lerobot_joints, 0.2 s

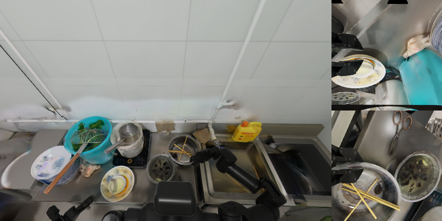R joints -37 -66 46 -123 2 19 73, 407 -169 100, 8 38 -92, 88 42 24, 15. L joints 78 18 79 -117 113 64 -9, 128 510 125, 68 -23 -70, 50 -54 67, 25. Camera -42 22 1163, 68 3 -73, 4 -100 0
{"right_j1.pos": -36.6, "right_j2.pos": -66.2, "right_j3.pos": 45.6, "right_j4.pos": -122.5, "right_j5.pos": 1.7, "right_j6.pos": 19.0, "right_j7.pos": 72.7, "right_grip.pos": 14, "left_j1.pos": 77.6, "left_j2.pos": 17.7, "left_j3.pos": 79.1, "left_j4.pos": -116.9, "left_j5.pos": 113.3, "left_j6.pos": 64.4, "left_j7.pos": -9.1, "left_grip.pos": 23}

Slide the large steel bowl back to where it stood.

{"right_j1.pos": -36.6, "right_j2.pos": -66.4, "right_j3.pos": 45.5, "right_j4.pos": -122.6, "right_j5.pos": 1.6, "right_j6.pos": 19.2, "right_j7.pos": 72.7, "right_grip.pos": 0, "left_j1.pos": 77.6, "left_j2.pos": 17.7, "left_j3.pos": 79.1, "left_j4.pos": -116.9, "left_j5.pos": 113.3, "left_j6.pos": 64.4, "left_j7.pos": -9.1, "left_grip.pos": 24}
